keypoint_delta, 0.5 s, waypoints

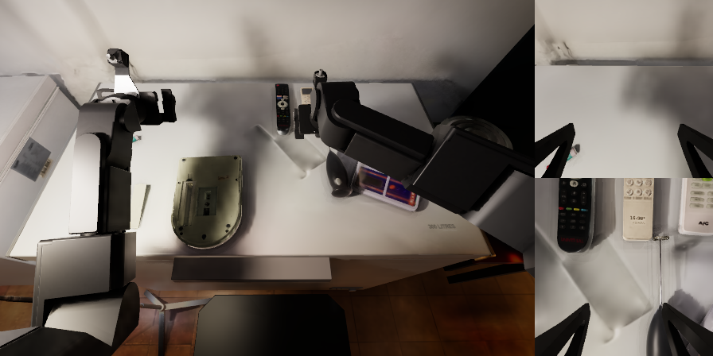R 118 452 395, -1 94 35, 100 -1 4, 69. L -269 385 435, -1 50 86, 100 1 0, 99. Base. Camera 530, 0 86 51, 100 0 0

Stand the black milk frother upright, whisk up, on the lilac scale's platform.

R553500441492511447500514458 L500500500496501500505500500 B500500500
